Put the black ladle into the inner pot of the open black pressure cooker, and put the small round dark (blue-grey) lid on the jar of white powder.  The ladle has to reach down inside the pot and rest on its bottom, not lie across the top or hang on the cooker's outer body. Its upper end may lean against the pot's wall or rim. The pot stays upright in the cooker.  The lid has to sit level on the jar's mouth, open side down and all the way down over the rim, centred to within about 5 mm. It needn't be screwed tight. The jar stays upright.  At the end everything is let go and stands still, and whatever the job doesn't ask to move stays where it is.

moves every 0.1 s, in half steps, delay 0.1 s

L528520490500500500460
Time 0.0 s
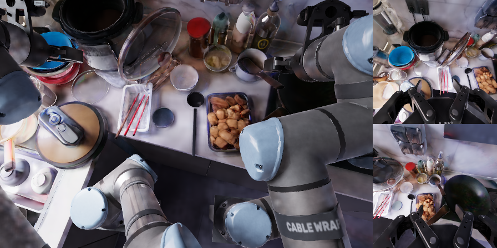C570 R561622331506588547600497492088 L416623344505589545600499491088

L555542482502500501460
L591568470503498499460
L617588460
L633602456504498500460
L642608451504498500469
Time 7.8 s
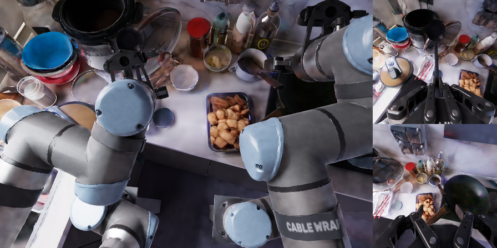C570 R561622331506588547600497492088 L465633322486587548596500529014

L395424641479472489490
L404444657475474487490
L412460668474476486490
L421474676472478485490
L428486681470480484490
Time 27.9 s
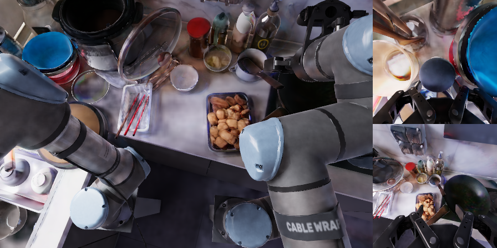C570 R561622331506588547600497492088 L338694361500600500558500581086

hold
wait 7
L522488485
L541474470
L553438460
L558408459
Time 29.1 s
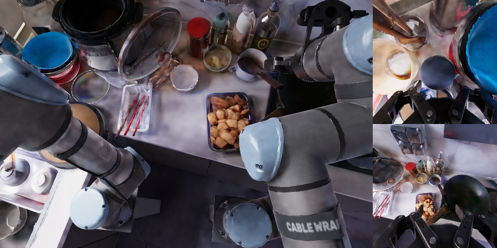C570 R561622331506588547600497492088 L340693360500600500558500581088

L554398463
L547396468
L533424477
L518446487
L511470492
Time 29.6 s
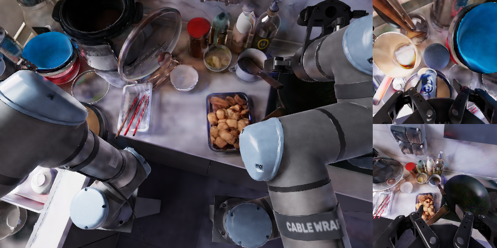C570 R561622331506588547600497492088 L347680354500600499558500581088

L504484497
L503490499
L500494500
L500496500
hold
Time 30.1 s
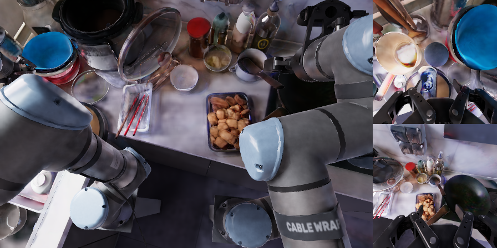C570 R561622331506588547600497492088 L348677354500600500558500581088

hold
hold
hold
hold
hold
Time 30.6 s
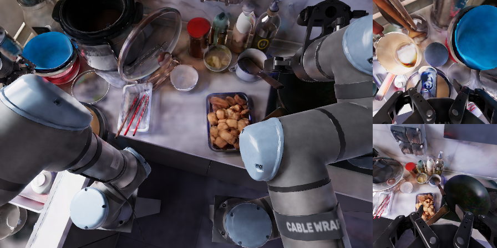C570 R561622331506588547600497492088 L348677354500600500558500581088

hold
hold
hold
hold
hold
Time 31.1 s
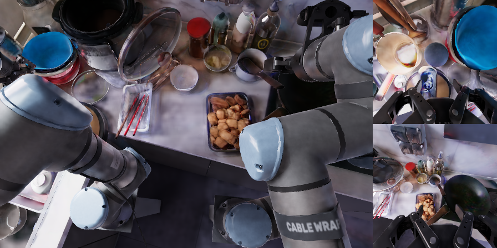C570 R561622331506588547600497492088 L348677354500600500558500581088

hold
hold
hold
hold
hold
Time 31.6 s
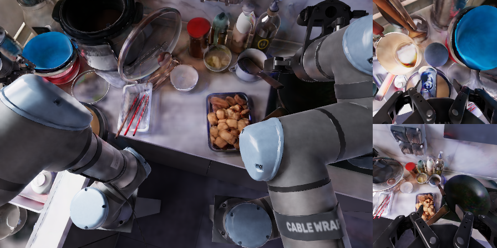C570 R561622331506588547600497492088 L348677354500600500558500581088

done
